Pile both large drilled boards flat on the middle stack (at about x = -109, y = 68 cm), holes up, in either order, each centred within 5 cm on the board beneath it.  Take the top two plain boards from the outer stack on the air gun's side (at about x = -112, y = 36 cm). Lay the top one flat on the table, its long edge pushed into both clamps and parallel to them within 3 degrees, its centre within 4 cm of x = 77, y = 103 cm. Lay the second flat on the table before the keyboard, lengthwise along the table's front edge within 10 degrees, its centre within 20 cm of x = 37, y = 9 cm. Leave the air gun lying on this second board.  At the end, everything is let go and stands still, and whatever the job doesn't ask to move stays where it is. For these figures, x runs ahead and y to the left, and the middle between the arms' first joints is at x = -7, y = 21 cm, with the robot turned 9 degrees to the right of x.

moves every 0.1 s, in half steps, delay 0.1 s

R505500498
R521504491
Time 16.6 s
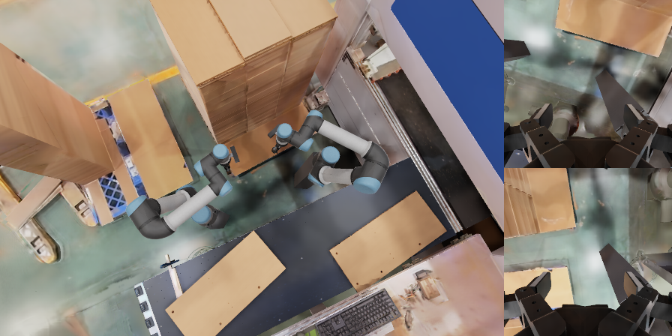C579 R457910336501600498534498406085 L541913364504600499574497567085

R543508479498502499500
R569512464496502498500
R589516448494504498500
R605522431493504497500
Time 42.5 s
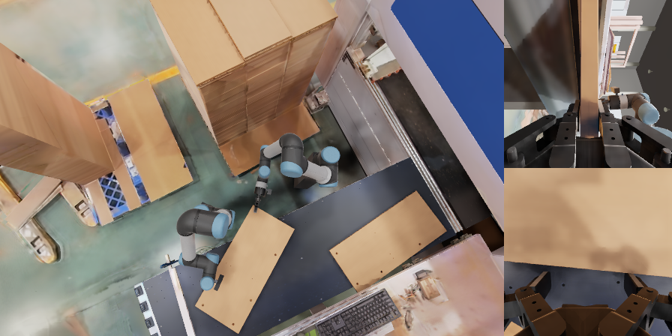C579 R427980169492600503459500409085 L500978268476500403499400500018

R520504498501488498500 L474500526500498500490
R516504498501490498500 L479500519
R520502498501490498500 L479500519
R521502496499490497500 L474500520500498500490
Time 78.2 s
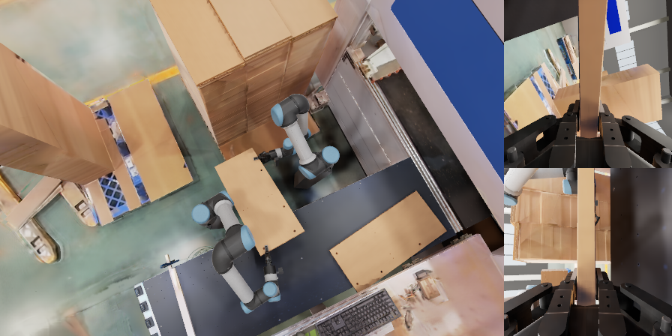C579 R518957212488530595513595472018 L500999366403506476487405528018

R510484517 L499476517
R509486519503498503490 L500474520504500502490
R510484522 L500470522
R510484522 L500472522
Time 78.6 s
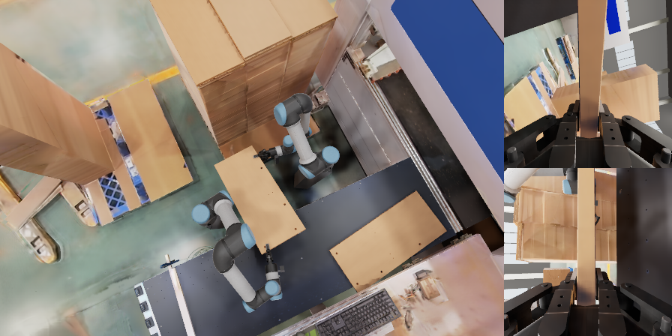C579 R520955214487528595512596473018 L500999370403506476488404526017

R510484522504498502490 L500472522504500502490
R512484522 L500472522
R512484522506498502490 L500472522
R512488518 L499476519501500503490
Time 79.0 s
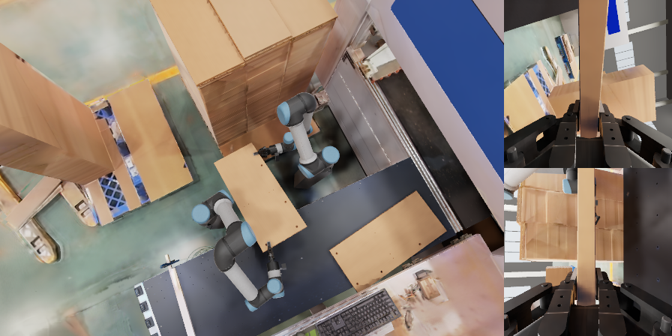C579 R522952218485527595512596475018 L500995373403505476489404525017

R510486517 L499476519
R509488519503498503490 L499474519504500502490
R510484522 L500470522
R510484522503498503490 L500470522
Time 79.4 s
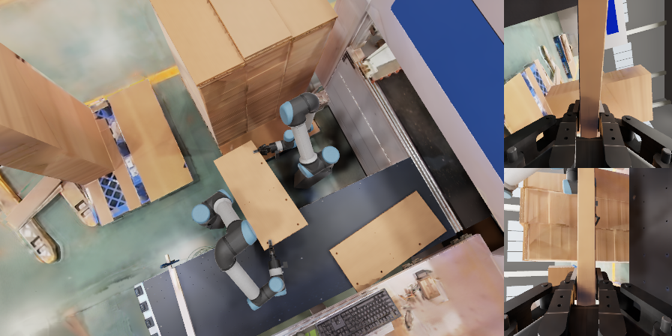C579 R524951221484525595511597476018 L500991377403505476490403523017

R509486521504498502490 L500472522504500502490
R509486521506498502490 L498472521
R511484520 L498472521
R509486519 L499474519501498503490
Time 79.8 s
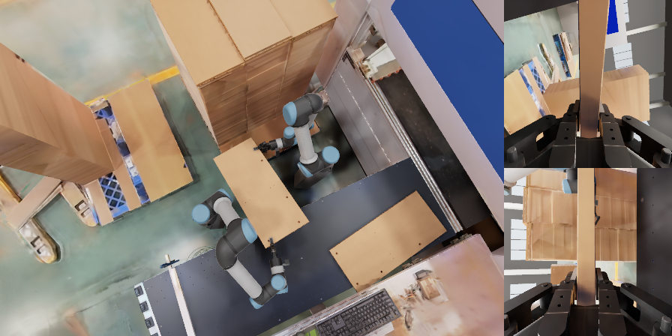C579 R525948224483524596510597478018 L500986380403505476490403522017

R509486519503498503490 L500474520
R508486518 L500474520504500502490
R508482518 L498470521
R508484518504500502490 L498470521
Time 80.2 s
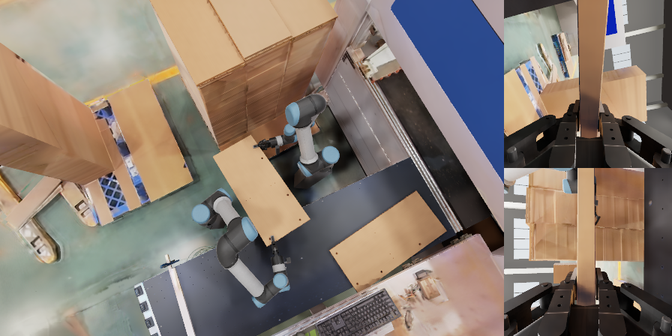C579 R527946227482522596509597479018 L500981383403504476491403520017

R507482520 L498470521502500501490
R507484520506498502490 L500470522504500502490
R507484520 L500470522
R506486518 L499474519504502502490
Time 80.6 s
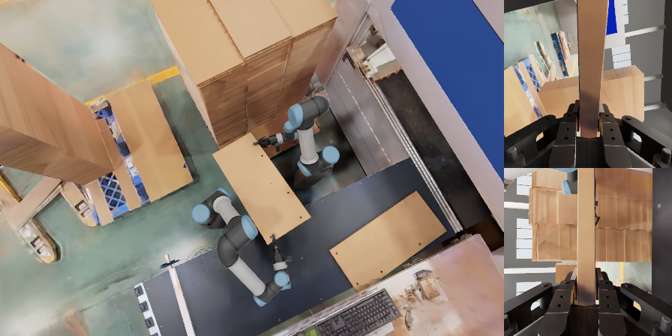C579 R528944230481520596509598481018 L499976387403504476491402519017

R506484516 L499472519
R504482517503500503490 L499472519
R504480517 L499468519502500501490
R504480517503498503490 L499468519
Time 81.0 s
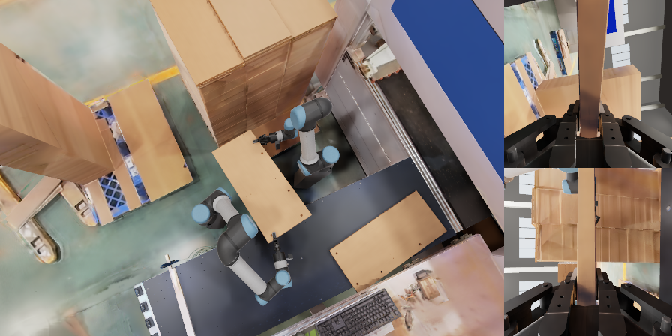C579 R529942233481519596508598482018 L499972390403504477492402518017

R504480517 L499468519504502502490
R503480519504498502490 L500468522
R504480517 L498470521
R504482517 L499472519502500501490
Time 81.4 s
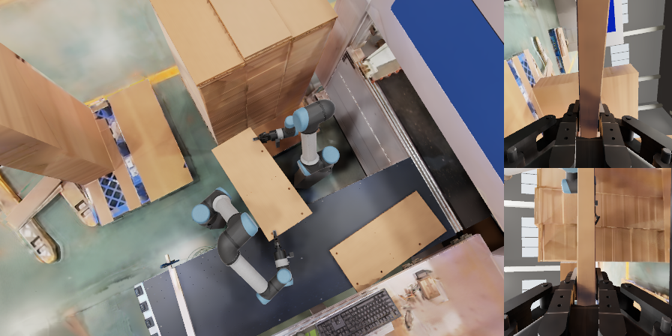C579 R530940235480518596507598483018 L499967392403504478493402516017

R504462528504500502490 L498442532506502502490
R503442540507500503490 L498408547507506503490
R497422549509500504490 L496382557507508503490
R494420545507500503490 L495380554507508503490
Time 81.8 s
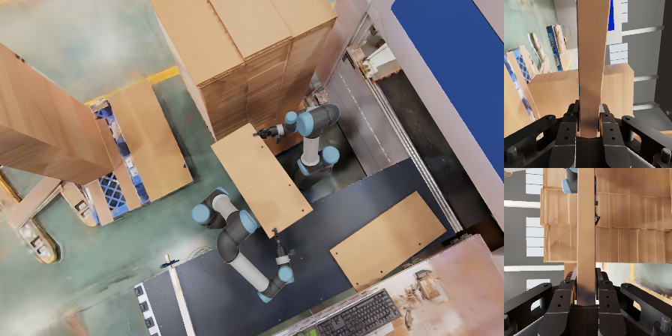C579 R530933241479514597506599487018 L499955398402503479494401513017

R489416543506502502490 L495378552507506503490
R485414541506502502490 L496378550507504503490
R481410540507504503490 L496376550506504502490
R478408536507504503490 L495376548506504502490
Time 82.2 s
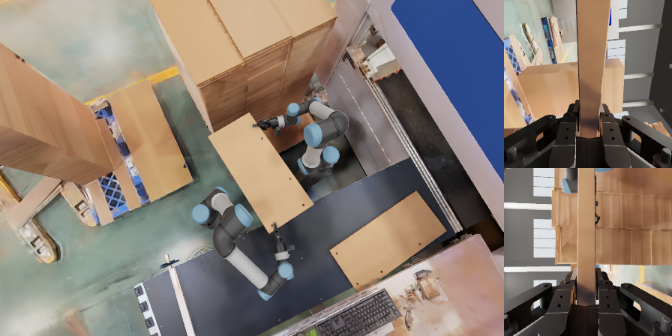C579 R528918248480510597505599490018 L498934407402502483496401510017

R476406536506504502490 L498374547506506502490
R474406537504504502490 L498376547506506502490
R472404536504506502490 L501376548506508502490
R467404536506506502490 L501374548506506500490
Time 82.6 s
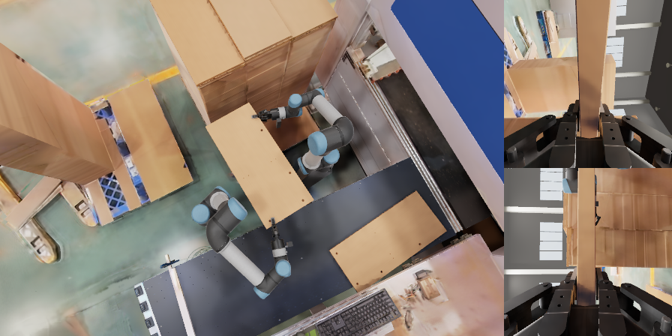C579 R524902255482507598503600493018 L497912414401502485497400507017

R467402536506506502490 L504374547506508500490
R467402538506506502490 L505374550506508502490
R466402540504508502490 L509376551506510502490
R464402544504508502490 L512376555504508502490
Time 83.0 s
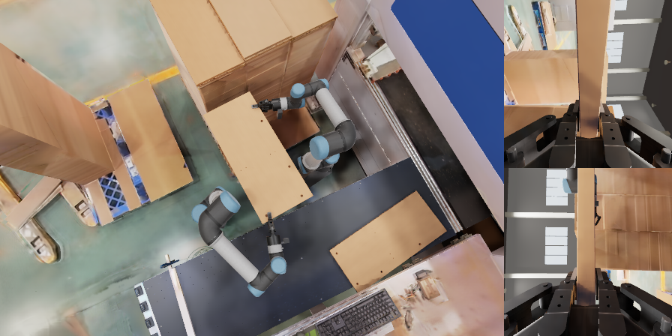C579 R518885262486504599502600496018 L498891422401501489498400504017

R467406549504510502490 L518380562504510502490
R469408554504510502490 L522382566504510502490
R471414564504510502490 L532390574506512502490
R472418571504510502490 L538398581504514502490
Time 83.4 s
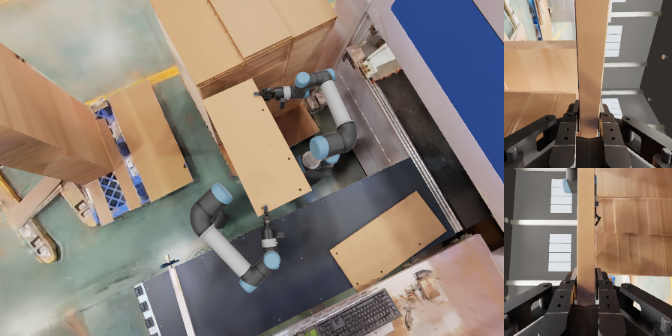C579 R513870269491502600501600498018 L500873431400501493499400503017

R480444557502508501490 L532432568504512502490
R487466540500506500490 L521458548502508501490
R495484526 L515478532
R495484526502504501490 L517478533
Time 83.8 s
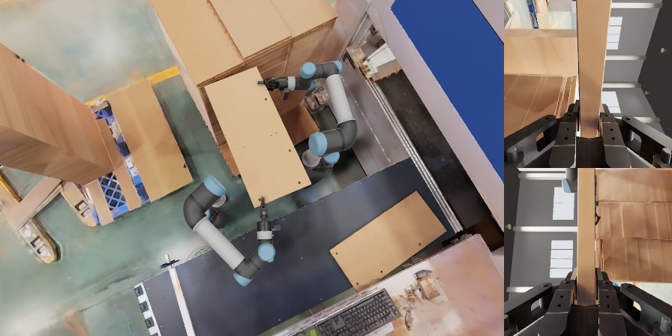C579 R509859280496501600501600499018 L505860442400500499500400501017

R494484526 L517476533500506500490
R494482526502504501490 L515476532502506501490
R494482526 L514476534502506501490
R495484522 L514480530
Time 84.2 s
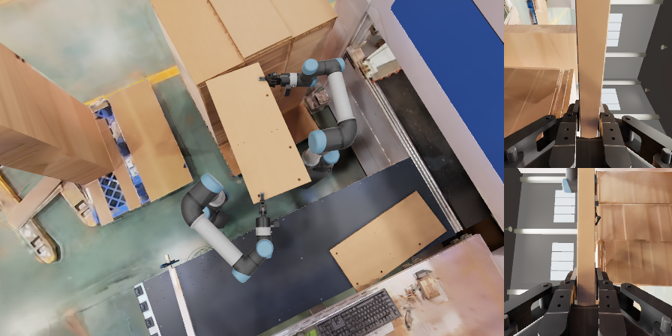C579 R509856284498500600500600500018 L508857446400500501500400501018

R496488524502504501490 L515484532500504500490
R497490527 L516486535
R496490531 L517486537500506500490
R497490529500502500490 L515484537502506501490
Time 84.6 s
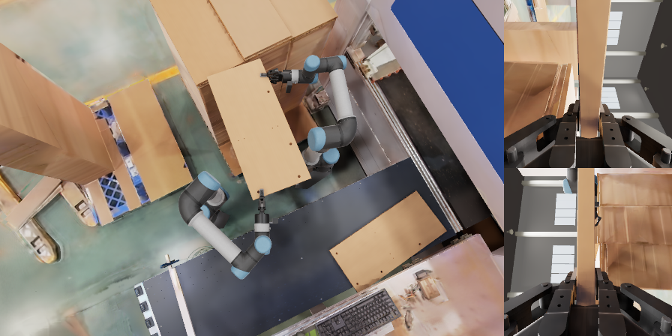C579 R508854290500500600500600500018 L510855452400500502500400501017

R497490529 L515486537502506501490
R496490531499504502490 L515486537
R496490531 L517486537500506500490
R495492526 L514486534
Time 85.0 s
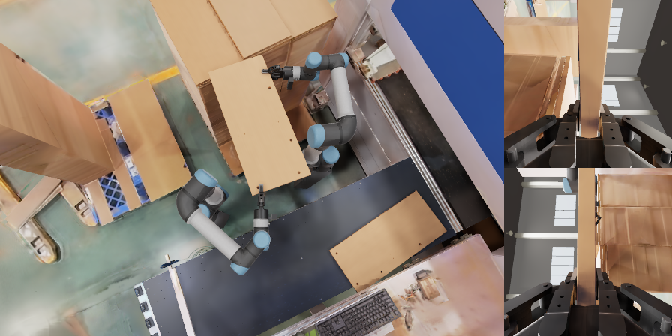C579 R507853295502501600500600499018 L512854457400500504500400500017

R497494527502502501490 L514488534
R497496529 L513490536
R497496533 L513490540502504501490
R498496532500502500490 L512492540
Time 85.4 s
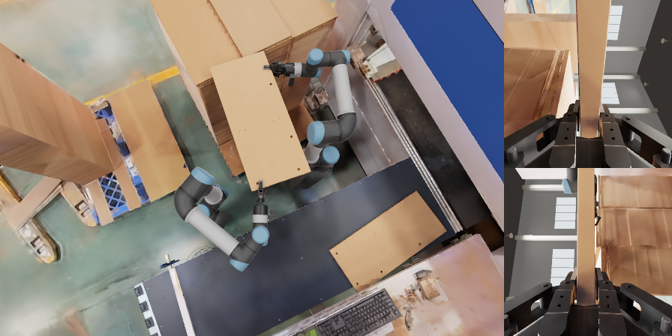C579 R507852300503500600500600500018 L514853462400500506500400501017

R498496532 L512492540500506500490
R496496531 L512492540
R497496533502502501490 L512490540
R497496529 L511492535
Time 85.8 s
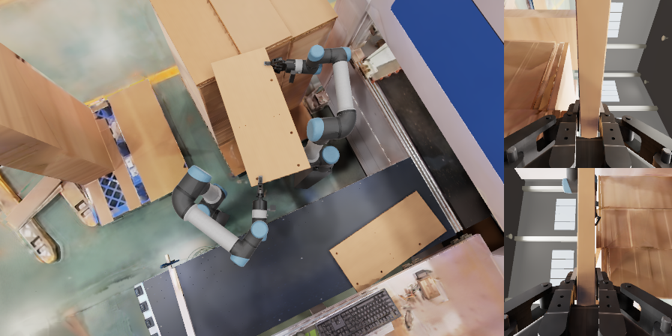C579 R507852306504500600501600500018 L515852468400500507500400501018

R497498529 L511494537
R497500529 L509496536500504500490
R498502532499502502490 L507498540
R498502532 L507498540
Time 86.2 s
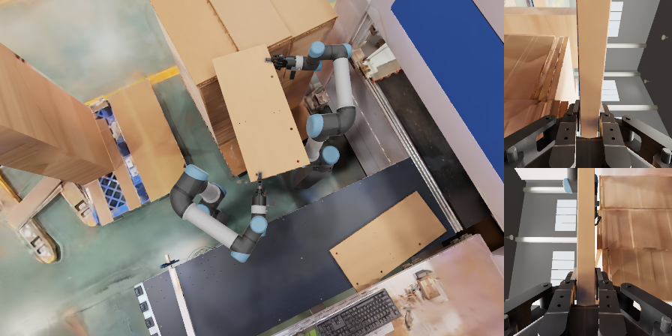C579 R506852312505500600500600500018 L516852473400500508500400501018

R498504532 L507498540
R498504532 L510498539
R498504530 L508498538503504499490
R497502529 L509496536
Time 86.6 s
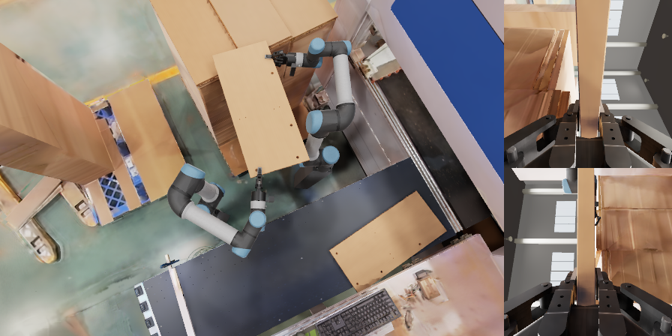C579 R506852317506500600500600500018 L517853479400500508500400501018

R498500516 L507494525
R497506512 L507500520
R500510511 L505506519
R498514514 L503508523
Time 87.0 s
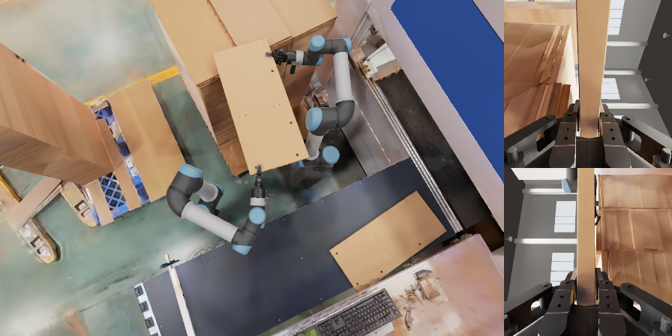C579 R505853321506500600500600500018 L517854482400500509500400500017

R498510514 L504506521
R497510512 L505504519
R500508511 L505504519
R498508510500502500490 L504504517
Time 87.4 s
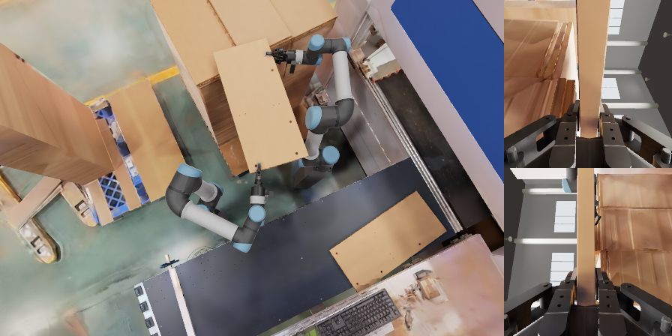C579 R505855323506500600500600500018 L517856485400500509500400501017

R499508508 L504502517
R499508508 L505502515
R501506507 L505500515
R501506507 L505500515
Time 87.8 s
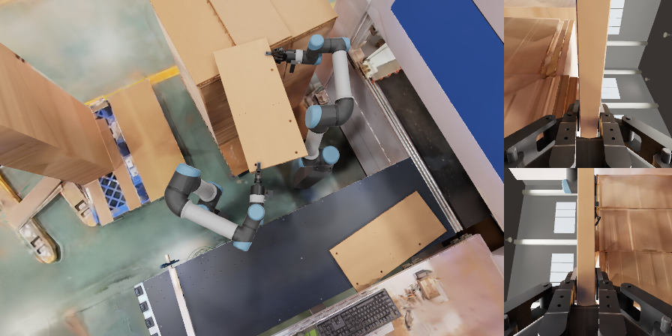C579 R505857325506500600500600500018 L517858486400500509500400500017

R500504504 L504500512
R500504504 L504500512
R500504504 L504498512
R500504504 L504500512
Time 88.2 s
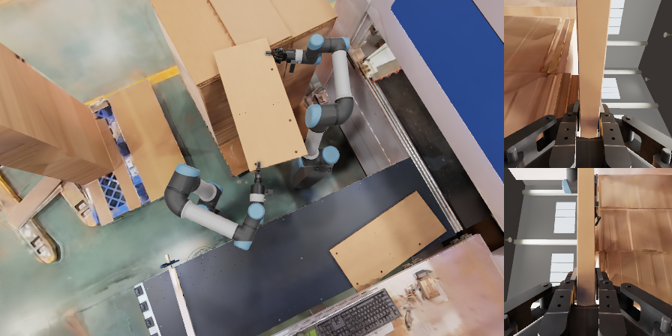C579 R505858326506500600500600500018 L517858487400500509500400500017

R499504502 L504498510
R499502502 L504498510
R500502504 L504498510
R500502504 L504500512
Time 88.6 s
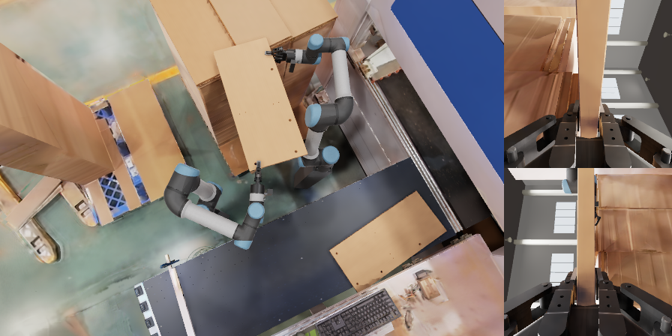C579 R505859327506500600500600500018 L517859488400500509500400500017

R500504504 L504498512
R499504502 L504498510
R501504503 L504498510
R501502503 L504498510
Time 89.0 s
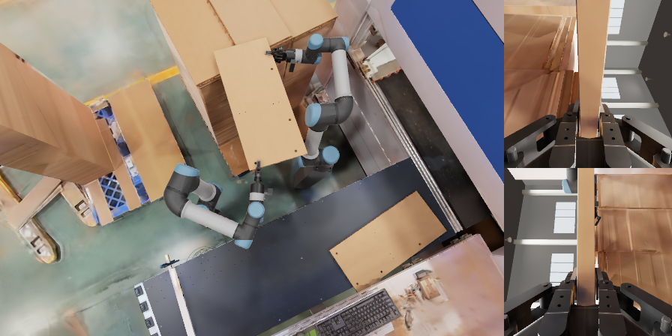C579 R505859328506500600500600500018 L517860489400500509500400500017

R500502504 L504498512
L504496510
L503496508
L504496506
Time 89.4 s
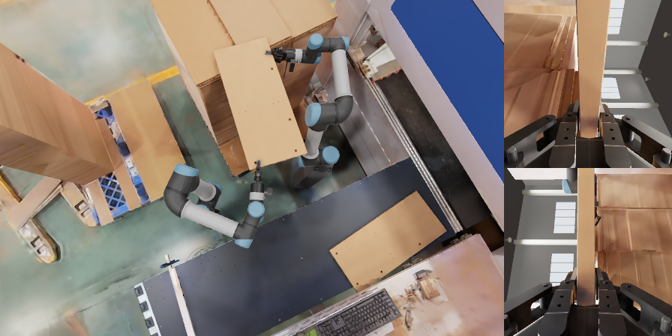C579 R505860328506500600500600500018 L517860490400500509500400500017

L504496506
L504496506
L504496506
L504496506
L504496506
L504496506500504500540
L504496506500504500540
L504494506500504500540
L502496505500502500531
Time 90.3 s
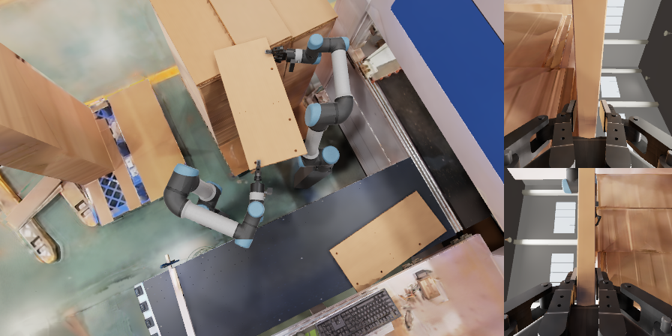C579 R505860328506500600500600500018 L518860490400500510500400500036

L501498503500500500518
L502500501500500500505
hold
hold
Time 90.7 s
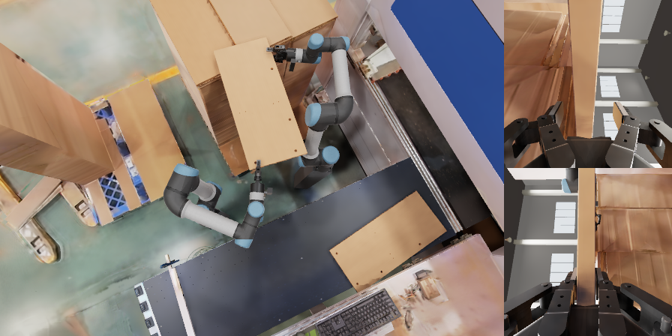C579 R505860328506500600500600500018 L518860490401500510500400500060

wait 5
L511500500
L524500499
L532500501
L533500499
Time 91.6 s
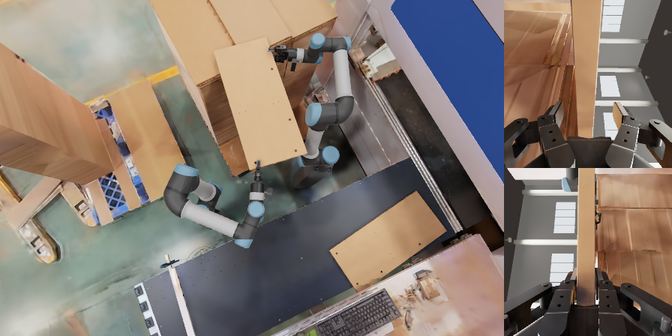C579 R505860328506500600500600500018 L521860491401500510500400500060

L533500499
L533498499
L533498499
L533498499
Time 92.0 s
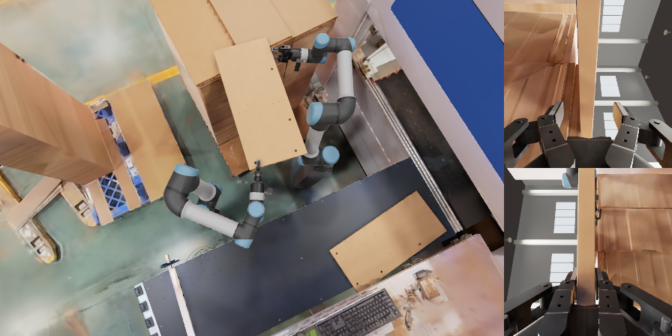C579 R505860328506500600500600500018 L526860491401500510500400500060

L531480498
L529462497
L520430498502500501525
L514412497502500501525
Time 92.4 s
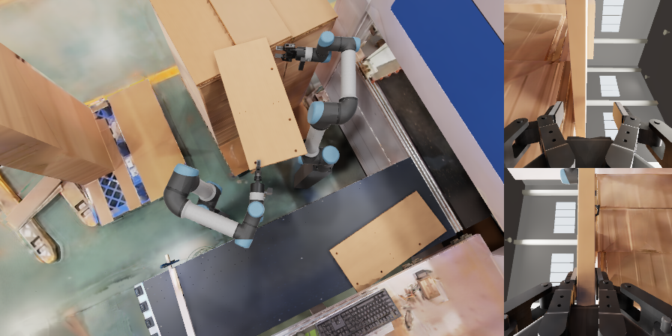C579 R505860328506500600500600500018 L532856491401500510500400501061

L507396499500500500522
L508396497500500500509
L505434498
L503472499
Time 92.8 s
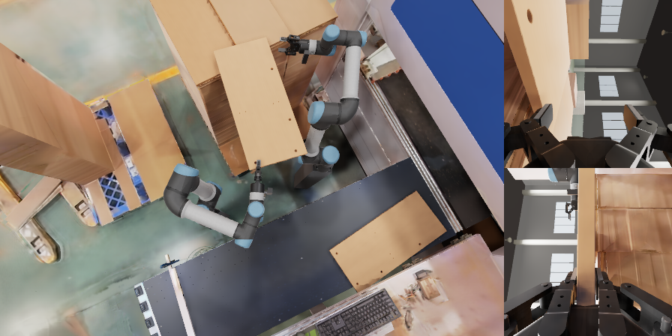C579 R505860328506500600500600500018 L533841491401500510500400500085

hold
hold
hold
hold
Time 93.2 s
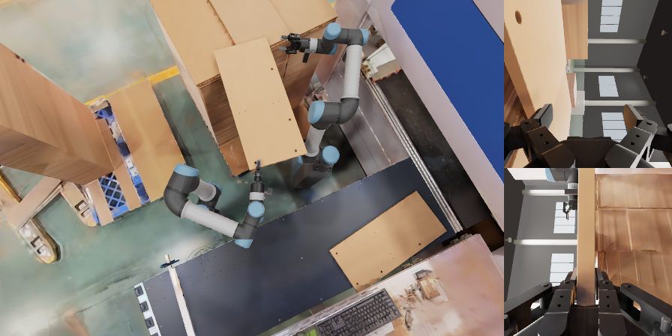C579 R505860328506500600500600500018 L534837490401500510500400500085

hold
hold
hold
hold
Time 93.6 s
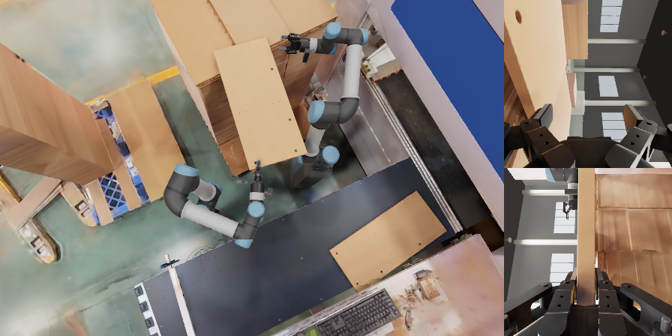C579 R505860328506500600500600500018 L534837491401500510500400500085

hold
hold
hold
L499498493507496499500
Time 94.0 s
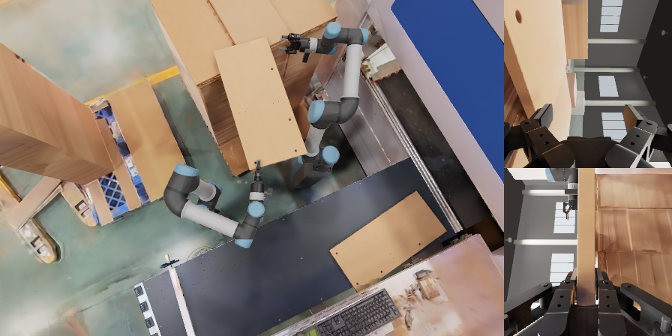C579 R505860328506500600500600500018 L534837491401500510500400500085

L493488471525488497500
L487478438552474496500
L485472407577462493500
L488478384596450488500
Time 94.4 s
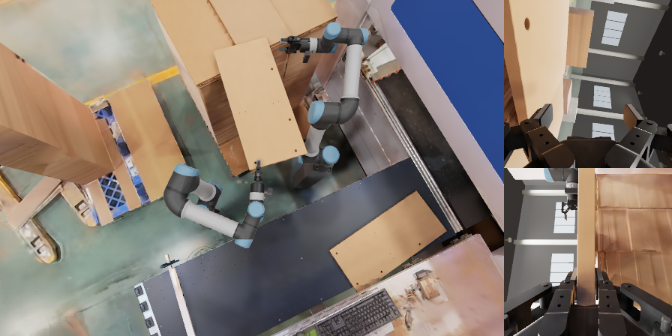C579 R505860328506500600500600500018 L533836486400500503499401486085

L496490375610442485500
L507506375615438483500
L520520389616436481500
L531530411613438480500
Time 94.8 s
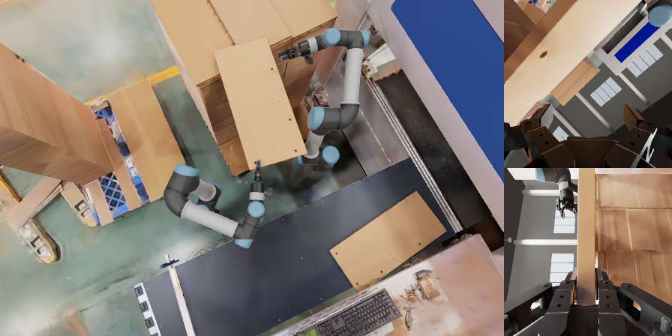C579 R505860328506500600500600500018 L532834466405516474507430429085

L538532436602442480500
L539528458586450482500
L534520475565462484500
L522512488541476489500
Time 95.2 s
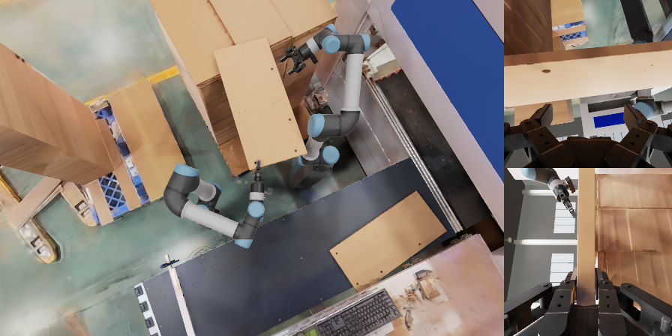C579 R505860328506500600500600500018 L539840454421550463533484407085

L508504492518488494500
L500500494505496498500
L496498494
L498500495
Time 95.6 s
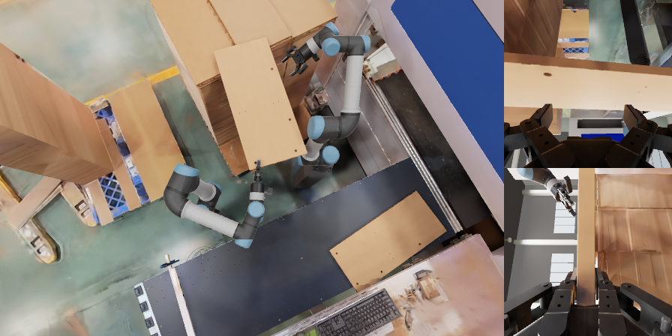C579 R505860328506500600500600500018 L542841453428560465542498409085

L498500495
L498500495
L500498496
hold
L500504489505494498500
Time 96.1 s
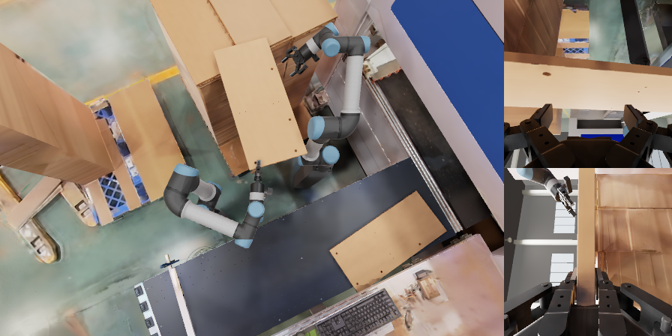C579 R505860328506500600500600500018 L542841452428560465543499410085

L497516471520480493500
L496530442542458487500
L498542421564438481500
L507548412580422475500
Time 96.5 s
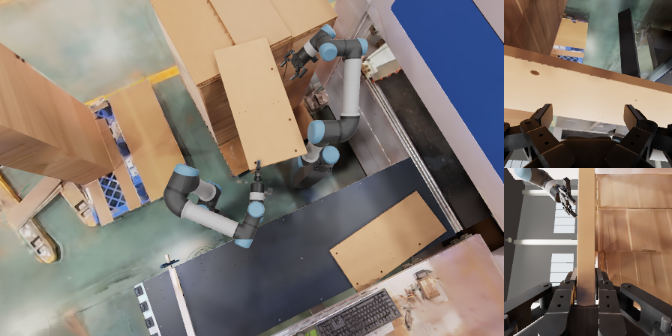C579 R505860328507500600500600500018 L542844448434567465553507415085

L515546417589412470500
L522536431592408467500
L527522446592410467500
L529504462588416465500
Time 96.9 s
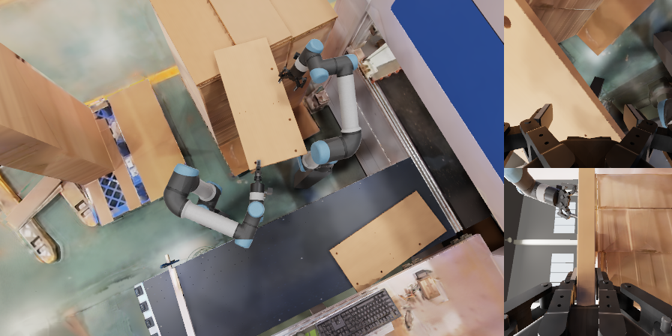C579 R505860328507500600500600500018 L544852433465592481590527465085

L529488473581426467500
L526476480569440470500
L521476485551456476500
L513482490532474485500
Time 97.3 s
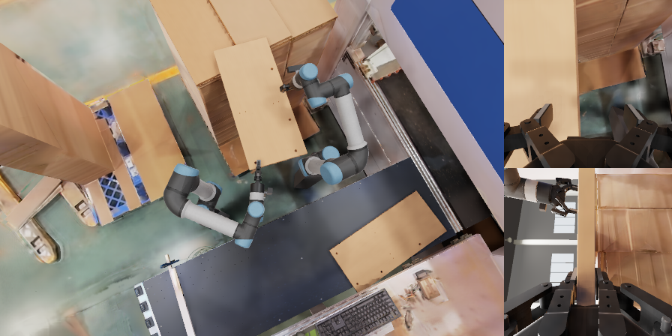C579 R505860328507500600500600500018 L550850427486596524596507527085

L506492496514488493500
hold
hold
hold
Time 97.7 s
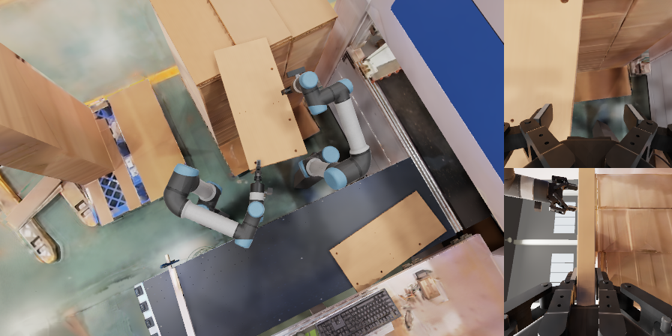C579 R505860328507500600500600500018 L551848426488594532594500535085

hold
R500500506
R500500515
R500500526
R499500532
R501500535
R501500535
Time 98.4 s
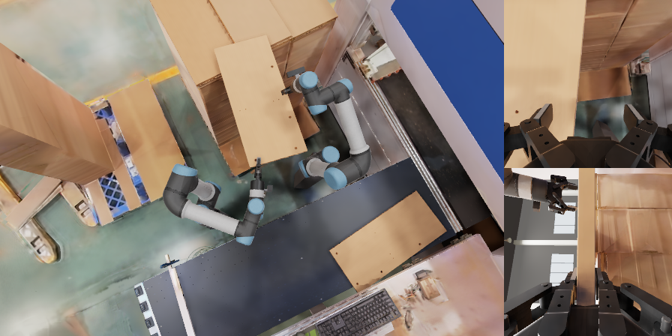C579 R505860333507500600500600500018 L551848426488594532594500535085

R499500534
R499500534
R498500525
R500500526
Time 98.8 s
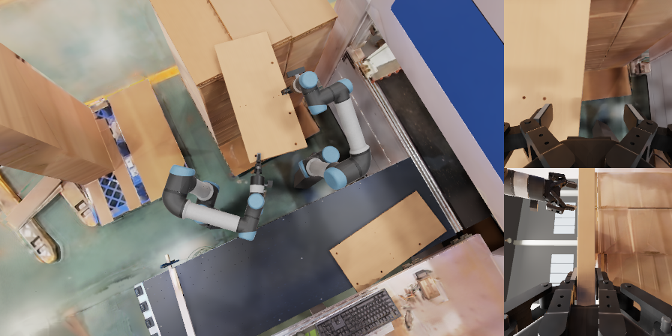C579 R505860338507500600500600500018 L551849426488594532594499535085

R499500528
R499498534
R499498534
R499498534
